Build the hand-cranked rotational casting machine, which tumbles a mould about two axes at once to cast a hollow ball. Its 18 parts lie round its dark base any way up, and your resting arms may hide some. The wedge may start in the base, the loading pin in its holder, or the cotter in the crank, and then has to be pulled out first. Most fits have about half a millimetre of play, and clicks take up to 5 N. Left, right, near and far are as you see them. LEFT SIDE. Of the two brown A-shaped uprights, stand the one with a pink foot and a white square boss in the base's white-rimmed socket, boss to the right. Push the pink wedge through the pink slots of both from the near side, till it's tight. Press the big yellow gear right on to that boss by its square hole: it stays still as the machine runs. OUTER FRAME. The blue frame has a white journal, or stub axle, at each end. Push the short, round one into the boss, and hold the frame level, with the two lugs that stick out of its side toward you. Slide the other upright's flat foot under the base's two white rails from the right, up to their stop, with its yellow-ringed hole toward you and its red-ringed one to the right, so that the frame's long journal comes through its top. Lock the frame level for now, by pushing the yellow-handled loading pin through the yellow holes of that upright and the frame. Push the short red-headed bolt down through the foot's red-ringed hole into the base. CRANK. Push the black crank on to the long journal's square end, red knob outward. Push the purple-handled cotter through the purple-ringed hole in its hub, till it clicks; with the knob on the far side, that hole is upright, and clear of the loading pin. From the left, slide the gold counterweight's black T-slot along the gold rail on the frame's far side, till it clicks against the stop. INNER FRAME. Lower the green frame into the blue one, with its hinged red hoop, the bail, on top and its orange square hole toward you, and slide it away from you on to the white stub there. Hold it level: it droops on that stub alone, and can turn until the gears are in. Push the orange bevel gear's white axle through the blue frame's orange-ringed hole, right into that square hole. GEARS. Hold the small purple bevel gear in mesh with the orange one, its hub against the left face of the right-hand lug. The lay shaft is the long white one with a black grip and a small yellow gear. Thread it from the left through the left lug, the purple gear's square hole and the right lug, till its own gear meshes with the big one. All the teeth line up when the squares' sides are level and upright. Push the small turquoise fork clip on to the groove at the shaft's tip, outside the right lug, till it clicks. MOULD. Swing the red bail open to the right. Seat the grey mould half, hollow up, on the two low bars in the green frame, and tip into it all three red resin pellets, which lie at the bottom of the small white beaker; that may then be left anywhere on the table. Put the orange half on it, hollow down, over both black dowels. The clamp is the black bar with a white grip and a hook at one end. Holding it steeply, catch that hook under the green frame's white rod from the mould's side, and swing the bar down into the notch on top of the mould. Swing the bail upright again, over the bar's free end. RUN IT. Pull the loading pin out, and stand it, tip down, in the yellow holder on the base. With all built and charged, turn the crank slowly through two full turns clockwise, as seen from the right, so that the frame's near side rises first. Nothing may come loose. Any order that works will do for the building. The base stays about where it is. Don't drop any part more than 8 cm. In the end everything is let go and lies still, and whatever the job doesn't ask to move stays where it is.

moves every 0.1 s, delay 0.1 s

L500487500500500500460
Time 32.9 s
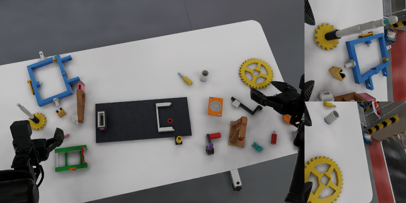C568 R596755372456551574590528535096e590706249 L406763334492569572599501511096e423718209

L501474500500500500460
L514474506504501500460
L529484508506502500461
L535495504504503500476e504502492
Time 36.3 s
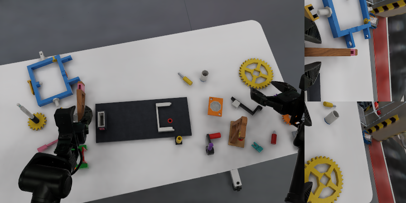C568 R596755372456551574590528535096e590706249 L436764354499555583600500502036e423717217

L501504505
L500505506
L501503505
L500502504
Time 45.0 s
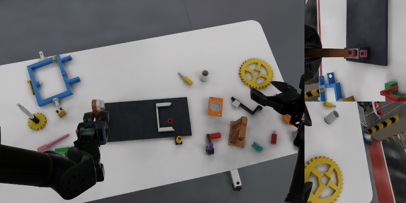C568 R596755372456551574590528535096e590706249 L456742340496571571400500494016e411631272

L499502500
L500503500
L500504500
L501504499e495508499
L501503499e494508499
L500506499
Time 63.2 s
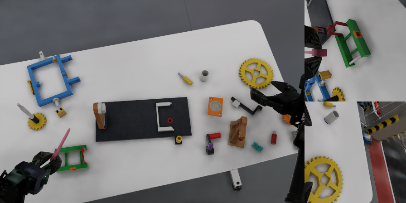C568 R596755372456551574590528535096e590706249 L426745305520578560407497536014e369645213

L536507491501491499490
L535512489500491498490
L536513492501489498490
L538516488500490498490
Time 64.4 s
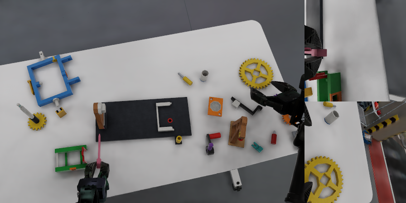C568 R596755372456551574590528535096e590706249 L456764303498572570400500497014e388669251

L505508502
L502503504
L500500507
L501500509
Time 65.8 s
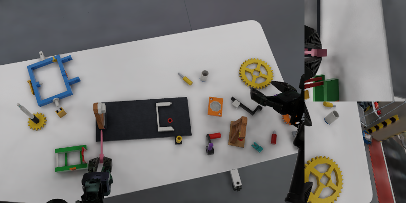C568 R596755372456551574590528535096e590706249 L457767307496572569400500495014e391672252

L501499503
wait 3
L500499502
L500498502501501501490
hold
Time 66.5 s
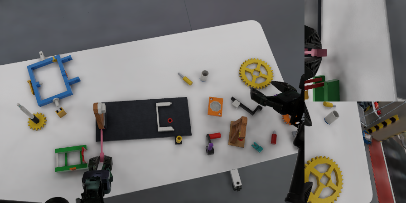C568 R596755372456551574590528535096e590706249 L457767309496572569400500494014e391672252

hold
L499501500
L499500502
L500500502
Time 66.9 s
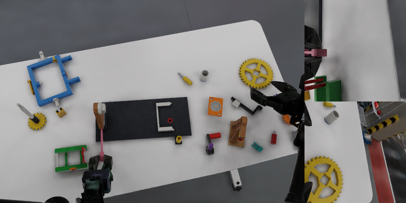C568 R596755372456551574590528535096e590706249 L457766309496572570400500495014e391672253

L500500503
L500500502
L500500503
L500500505
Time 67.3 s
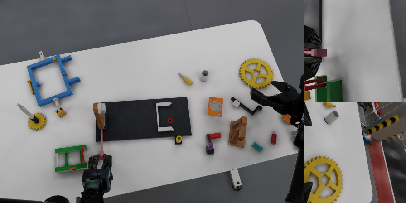C568 R596755372456551574590528535096e590706249 L457767310496572570400499495014e391671253

L500499507
L500499507
L500499507
L500499508
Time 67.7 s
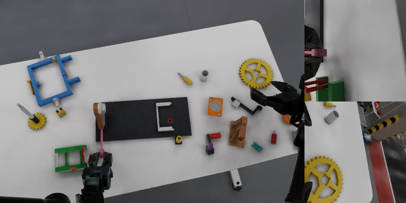C568 R596755372456551574590528535096e590706249 L457767312496572570400500495014e392671253

L500499507
L500499507
L500500507
L500499506
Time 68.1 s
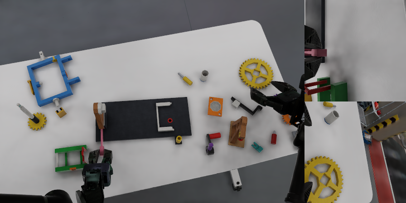C568 R596755372456551574590528535096e590706249 L457767314496572570400500495014e392670254

L500499506
L500499507
L500499507
L500499507
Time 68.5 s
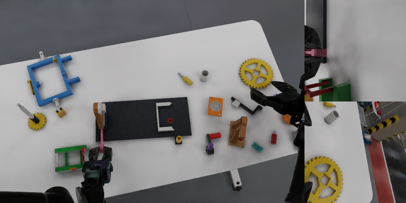C568 R596755372456551574590528535096e590706249 L457766317496572570400500495014e393670255

L500499507
L500499506
L500499507
L500500507
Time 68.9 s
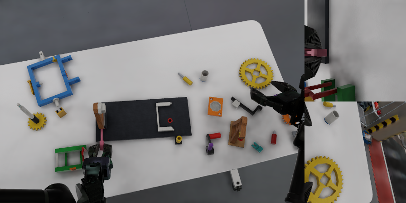C568 R596755372456551574590528535096e590706249 L457766319496572570400500495014e393669256

L500499507
L500499506
L500499507
L500499507
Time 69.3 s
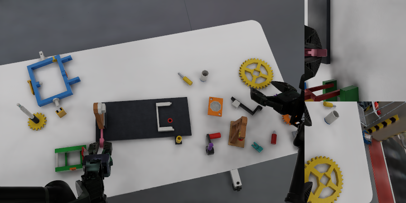C568 R596755372456551574590528535096e590706249 L457766321496572570400500495014e394669256

L500499507
L499499507
L500499506
L500499506
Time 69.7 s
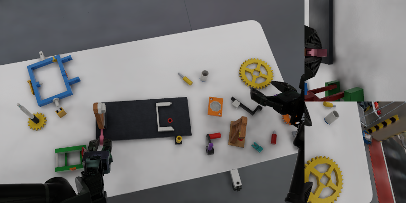C568 R596755372456551574590528535096e590706249 L457766324496572570400500495014e394669257

L500499507
L500499506
L499499507
L499500508
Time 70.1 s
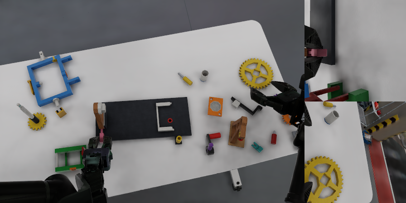C568 R596755372456551574590528535096e590706249 L456766326496572570400500495014e395668258

L500500506
L500500506
L500500507
L499498506501500500490
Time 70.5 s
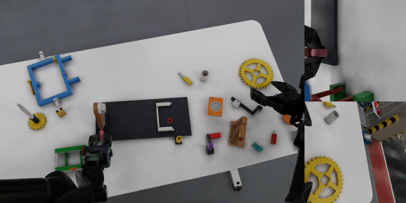C568 R596755372456551574590528535096e590706249 L456766328496572570400500495014e395668258

L499497504503499500490
L499498504503499499490
L499498504
L499498504
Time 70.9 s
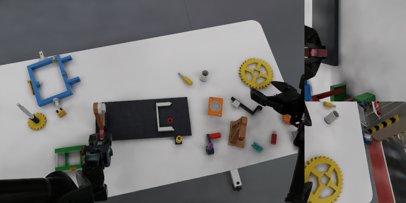C568 R596755372456551574590528535096e590706249 L456766329496570571400500495014e395668258

L500500500500500500490
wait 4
L500499501
L499499504
L499499507
L499499506
L500500500
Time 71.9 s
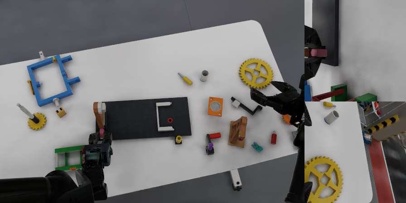C568 R596755372456551574590528535096e590706249 L456766330496571571400500495014e396668258

L500500500
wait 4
L500500501
L500500504
L500500506
L500500500
L500500500
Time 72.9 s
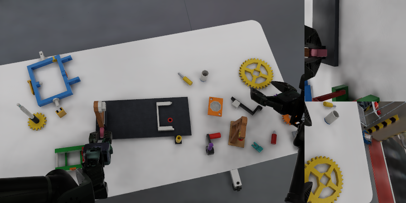C568 R596755372456551574590528535096e590706249 L456766330496570571400500495014e396669259

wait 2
L500500500501500502490
L500501501501499503490
L499500501500500503490
L498499501499502502490
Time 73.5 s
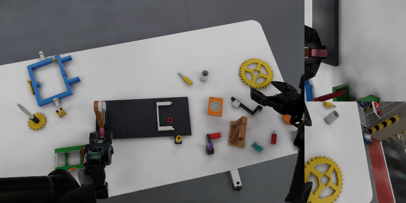C568 R596755372456551574590528535096e590706249 L456766331494570572400497494014e397669259

L499499501498501501490
L500498501498499499490
L501498501500498498490
L501499501501498497490
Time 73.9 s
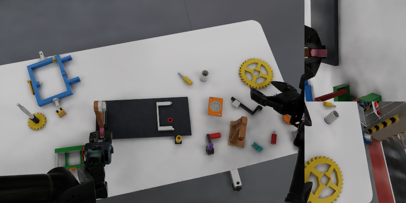C568 R596755372456551574590528535096e590706249 L456766331495571570400497495014e397668260

L501500501502499496490
L500500501503501495490
L499500501501502497490
L498499501499502498490
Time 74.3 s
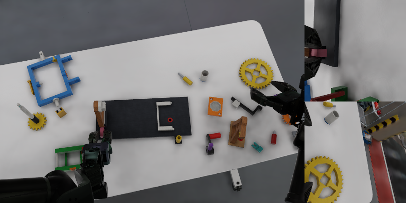C568 R596755372456551574590528535096e590706249 L456766331498570572400503495014e395669258

L499498501498501500490
L499498501498499501490
L500498501500499503490
L500499501501499504490
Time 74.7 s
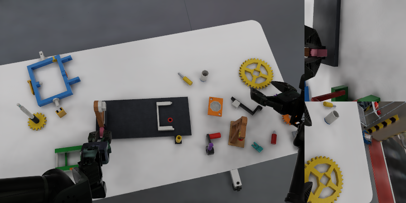C568 R596755372456551574590528535096e590706249 L456766331499571570400503496014e395668258

L500499501501499503490
hold
hold
hold
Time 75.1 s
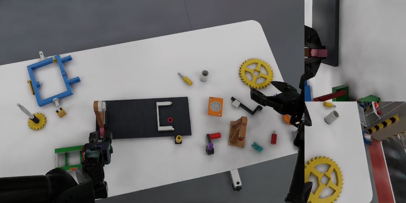C568 R596755372456551574590528535096e590706249 L456766331496571570400500495014e396668259

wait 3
L499500501501501500490
L499501501
L499501503501499500490
L500500500500500500490
hold
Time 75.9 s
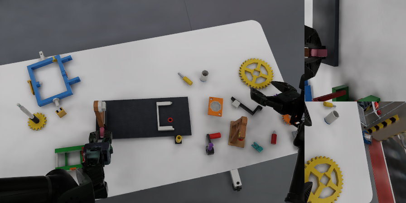C568 R596755372456551574590528535096e590706249 L456766331496570571400500495014e396668259

hold
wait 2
L500500498
L500500496
L500500496
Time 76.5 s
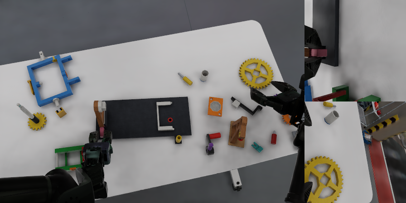C568 R596755372456551574590528535096e590706249 L456766331497570571400500495014e396668259

L500500498
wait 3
L500500500
L500500503
L500500506
L499496507
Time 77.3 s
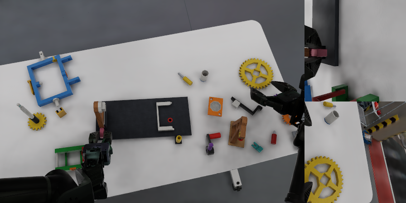C568 R596755372456551574590528535096e590706249 L456766330497571571400500495014e396668259

L500500500
L500500500
hold
hold
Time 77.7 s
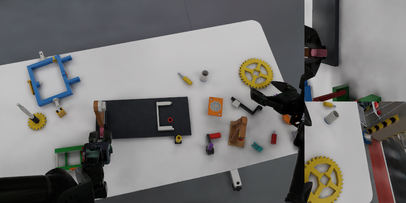C568 R596755372456551574590528535096e590706249 L456766331497571571400500495014e396668259

hold
L500501501
hold
L500501504
L500500500
L500500500
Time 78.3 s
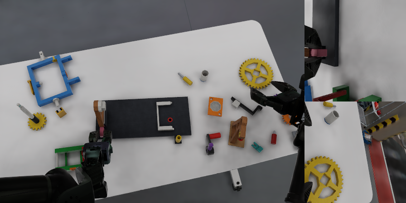C568 R596755372456551574590528535096e590706249 L456766331497570571400500495014e396668259

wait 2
L500501500501500502490
L500502501501499503490
L500501501500500503490
L499500501499502503490
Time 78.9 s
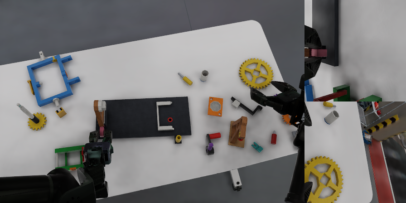C568 R596755372456551574590528535096e590706249 L456766331494570572400498495014e397668260

L499499501498502501490
L500499501498500499490
L501499501499498498490
L502500501501497497490
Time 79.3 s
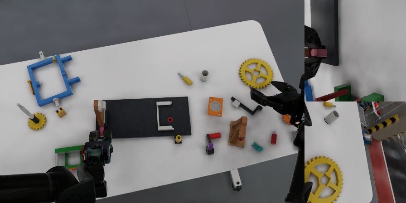C568 R596755372456551574590528535096e590706249 L456766331495571570400497496014e397668260

L501501501502499496490
L501501501503501495490
L500501501501502496490
L499500500499503498490
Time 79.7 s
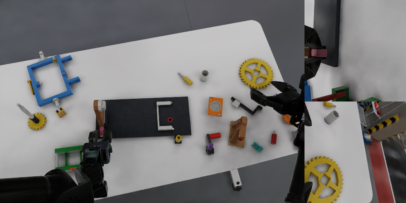C568 R596755372456551574590528535096e590706249 L456766332498570572400503495014e395669258

L499499500498501500490
L500499500498499502490
L500499500499499503490
L501500500501499504490
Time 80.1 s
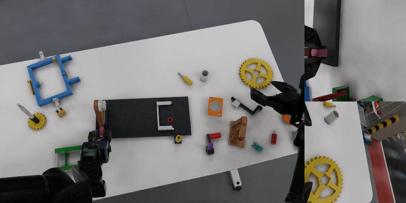C568 R596755372456551574590528535096e590706249 L456766332499571570400503496014e395668258

L501500501501500503490
hold
hold
hold
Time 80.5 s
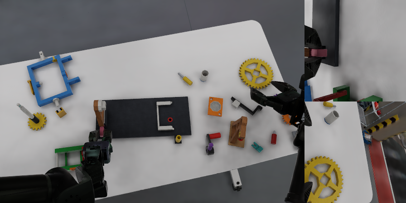C568 R596755372456551574590528535096e590706249 L456766331497571571400500495014e396668259

L500501501
L500501500501501500490
L500501503
L500501506
L500500500
L500500500
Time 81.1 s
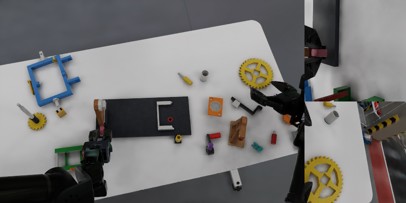C568 R596755372456551574590528535096e590706249 L456766332497570571400500496014e396668259

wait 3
L500500498
L500500496
L500500496
L500500498
hold
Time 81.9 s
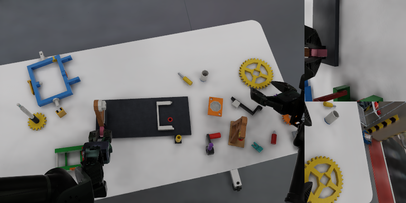C568 R596755372456551574590528535096e590706249 L456766332497570571400500496014e396668259

hold
R499486500
R499472500499500501500
R486475498498500504500
R472487494496500507500
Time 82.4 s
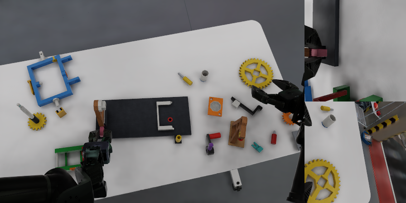C568 R594749372455551573589530534096e590706248 L456766331497570571400500496014e396668259

R463494492494499508500
R476497495496499505500
R476496496496500506500
R469497494493500509500
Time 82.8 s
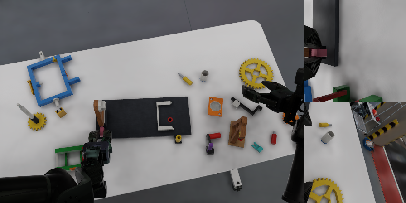C568 R583747369450552569586540532096e587707249 L456766331497570571400500496014e396668259

R464495494493499510500
R465495495492500510500
R463496494490500511500
R470495496493499509500
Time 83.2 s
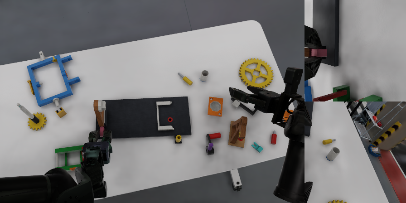C568 R570747365442553562579556525096e583708251 L456766331497570571400500496014e396668259

R471495496492499509500
R467497493489500511500
R473496497492500508500
R474496497491500508500
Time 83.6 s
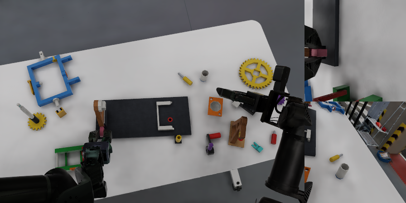C568 R557746362435553554571569517096e579708257 L456766331497570571400500496014e396668259

R469497494488500511500e516489508
R479497496491500508500
R479499493488500508500e520488505
R471500491486500509500
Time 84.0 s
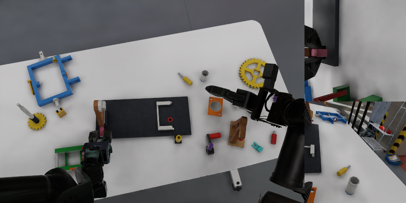C568 R546744359428552546562578507096e581705260 L456766331497570571400500496014e396668259

R480501494490500506500
R479501494489499507500
R471498494486499509500e498491514
R479500496490500506500
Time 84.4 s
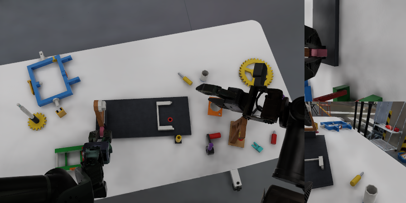C568 R536744356423552537553584493096e582702264 L456766331497570571400500496014e396668259

R479501495490500505500
R470498493486500508500e488495514
R476498495490499507500
R477501495489499505500
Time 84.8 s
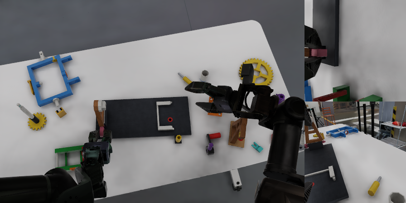C568 R526744353418550528546586479096e579700268 L456766331497570571400500496014e396668259

R471498494485499506500
R474499495490499506500e496497505
R475500495490499505500e499499502
R473504490485498503500
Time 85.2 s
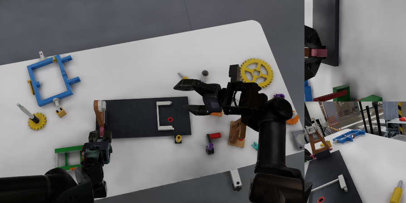C568 R516742352414547520538585465096e575699271 L456766331497570571400500496014e396668259

R475504491488498503500
R473503491488498503500
R470498493486499504500
R472498493490499504500e493501501
